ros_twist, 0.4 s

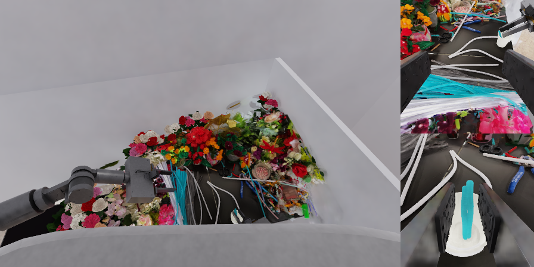R 341 -152 67, 82 36 -45, 40 -92 -1, 20. L 414 133 255, 21 -77 -61, -97 -26 0, 68. Base. Camera 63 3 971, 64 1 -77, -1 -100 -2

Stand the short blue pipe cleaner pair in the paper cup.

right_twist: {linear: {x: -0.004, y: -0.007, z: 0.073}, angular: {x: -0.01, y: 0.01, z: -0.02}}
right_gripper: {position: 0.019}
left_twist: {linear: {x: 0.000, y: 0.000, z: 0.000}, angular: {x: 0.00, y: 0.00, z: 0.00}}
left_gripper: {position: 0.068}
cmd_vel: {linear: {x: 0.000, y: 0.000}, angular: {z: 0.000}}
